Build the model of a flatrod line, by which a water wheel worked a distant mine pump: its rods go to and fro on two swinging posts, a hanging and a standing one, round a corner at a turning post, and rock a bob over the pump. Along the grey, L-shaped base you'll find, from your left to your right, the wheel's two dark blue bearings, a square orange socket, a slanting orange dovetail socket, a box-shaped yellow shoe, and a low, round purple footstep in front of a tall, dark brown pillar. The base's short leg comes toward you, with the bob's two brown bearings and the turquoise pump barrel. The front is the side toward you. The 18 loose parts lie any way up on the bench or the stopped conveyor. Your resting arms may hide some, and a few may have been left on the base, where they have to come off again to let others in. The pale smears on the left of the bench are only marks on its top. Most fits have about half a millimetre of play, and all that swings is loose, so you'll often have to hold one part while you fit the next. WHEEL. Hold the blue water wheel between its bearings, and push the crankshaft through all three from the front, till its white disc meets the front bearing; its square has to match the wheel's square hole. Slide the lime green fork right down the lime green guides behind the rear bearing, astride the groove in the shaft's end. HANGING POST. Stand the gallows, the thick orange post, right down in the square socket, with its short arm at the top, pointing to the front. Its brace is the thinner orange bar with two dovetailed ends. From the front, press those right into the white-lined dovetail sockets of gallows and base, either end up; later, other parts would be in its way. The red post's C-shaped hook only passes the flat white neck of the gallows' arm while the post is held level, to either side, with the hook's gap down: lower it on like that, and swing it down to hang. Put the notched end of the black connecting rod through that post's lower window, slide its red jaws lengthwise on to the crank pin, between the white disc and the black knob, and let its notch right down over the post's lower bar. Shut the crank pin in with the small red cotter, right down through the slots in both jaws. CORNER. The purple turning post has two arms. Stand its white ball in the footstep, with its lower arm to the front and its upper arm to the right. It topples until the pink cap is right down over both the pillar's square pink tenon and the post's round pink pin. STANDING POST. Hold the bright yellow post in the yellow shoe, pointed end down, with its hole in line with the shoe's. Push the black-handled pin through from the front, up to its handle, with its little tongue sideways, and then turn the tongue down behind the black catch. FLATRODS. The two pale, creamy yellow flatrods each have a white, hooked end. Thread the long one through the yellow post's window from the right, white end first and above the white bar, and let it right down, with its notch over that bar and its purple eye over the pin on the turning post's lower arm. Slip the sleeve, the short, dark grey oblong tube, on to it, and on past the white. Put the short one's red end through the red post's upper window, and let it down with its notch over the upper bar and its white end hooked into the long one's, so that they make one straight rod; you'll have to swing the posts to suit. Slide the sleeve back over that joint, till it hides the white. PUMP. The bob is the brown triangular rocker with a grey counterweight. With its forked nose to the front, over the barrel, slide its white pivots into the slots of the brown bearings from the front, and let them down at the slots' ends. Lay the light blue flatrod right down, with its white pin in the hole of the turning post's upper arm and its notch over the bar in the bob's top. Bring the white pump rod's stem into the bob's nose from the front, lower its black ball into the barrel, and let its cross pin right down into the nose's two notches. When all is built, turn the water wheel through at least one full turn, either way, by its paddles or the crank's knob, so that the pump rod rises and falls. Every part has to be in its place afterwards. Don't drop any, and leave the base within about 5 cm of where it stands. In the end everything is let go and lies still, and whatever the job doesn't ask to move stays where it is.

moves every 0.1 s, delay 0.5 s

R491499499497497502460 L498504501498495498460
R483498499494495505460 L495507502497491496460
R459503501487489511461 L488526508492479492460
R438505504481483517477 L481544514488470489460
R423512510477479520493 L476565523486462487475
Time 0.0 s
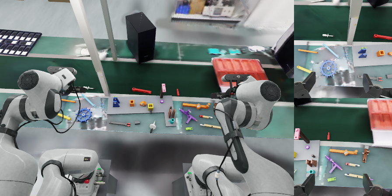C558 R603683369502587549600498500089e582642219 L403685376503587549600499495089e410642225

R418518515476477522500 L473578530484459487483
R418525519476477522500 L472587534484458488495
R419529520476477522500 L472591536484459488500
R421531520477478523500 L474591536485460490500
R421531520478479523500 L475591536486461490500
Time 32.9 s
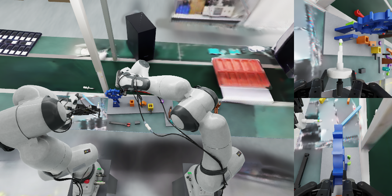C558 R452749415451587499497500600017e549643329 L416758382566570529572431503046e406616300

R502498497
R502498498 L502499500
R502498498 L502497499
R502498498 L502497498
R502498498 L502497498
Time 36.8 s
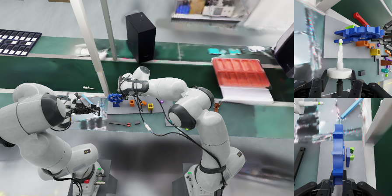C558 R454763414451587498496500600017e548648333 L415758385567568530571429502046e405617304

R492515506
R492515506
R492515506
R492515506
R493514505
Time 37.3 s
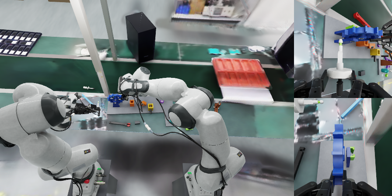C558 R454764413450587498496500600017e548648333 L415758385567568530571429502046e405617304

R494514504
R496511502
R497501502
R497490502
R499484502
R500484501
R503487500
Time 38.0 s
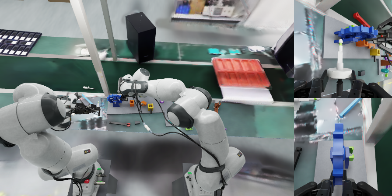C558 R453768414450587498497500600017e547651335 L415758385567568530571429502046e405617304

R505490500
R506494500
R507499500
R508502500
R507503499
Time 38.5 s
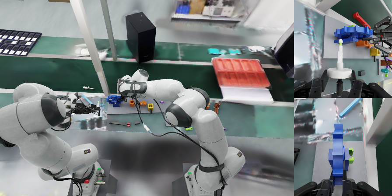C558 R451769415449586498496500600017e546653336 L415758385567568530571429502046e405617304

R506502499
R504501499
R502500499
hold
hold
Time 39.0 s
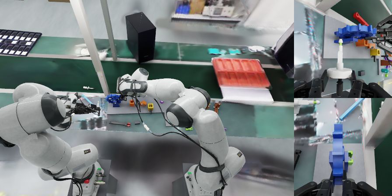C558 R451767415449586498495500600017e547652335 L415758385567568530571429502046e405617304

hold
R498501499
R498501499
R498501499
R498501499
